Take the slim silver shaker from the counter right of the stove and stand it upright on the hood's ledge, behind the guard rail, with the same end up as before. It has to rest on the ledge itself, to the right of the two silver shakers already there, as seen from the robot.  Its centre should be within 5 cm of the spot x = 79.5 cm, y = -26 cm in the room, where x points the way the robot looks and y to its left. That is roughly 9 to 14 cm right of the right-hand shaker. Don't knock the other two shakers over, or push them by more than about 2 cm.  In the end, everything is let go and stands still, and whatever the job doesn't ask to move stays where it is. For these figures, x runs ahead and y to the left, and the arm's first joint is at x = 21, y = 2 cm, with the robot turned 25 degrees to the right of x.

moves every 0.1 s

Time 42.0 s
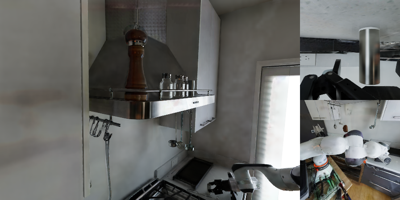C505 R618699527417540540456500410085e690611404

hold
hold
hold
hold
hold
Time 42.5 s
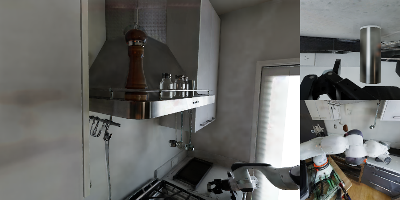C505 R618698527417540539457501410085e689611405

hold
hold
hold
hold
hold
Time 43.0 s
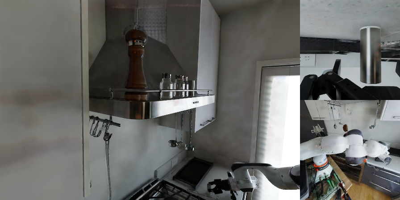C505 R618699527418541539457500410085e689610405

R500500500500501500460
R500500500500500500460
R500500500500500500460
R500500500500500500460
R500500500500500500460
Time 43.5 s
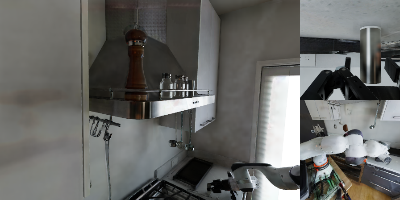C505 R618699527418541539457500410052e689610405

R500500500500500500460
R500500500500500500460
R500500500500500500462
R500500500500500500469
R500500500500500500469
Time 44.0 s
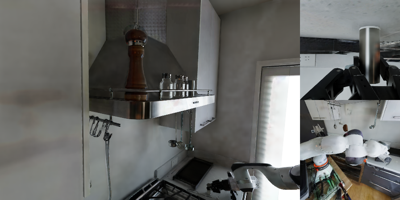C505 R618698528418541539457500410032e689610404

R500500500500500500469
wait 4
R500487499
R501474498
R501452493
R501434488
R501422480500501500490
R502418474499502500490
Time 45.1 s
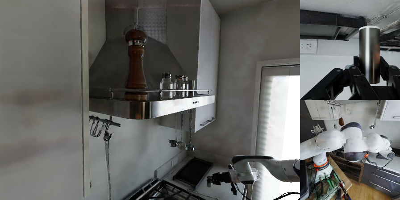C505 R618680528418540540456500410032e691599401

R502421468499503500490e522438462
R502425465499504499490e521440459
R502428463499505498490
R502430462499505498490
R501431462499505498490
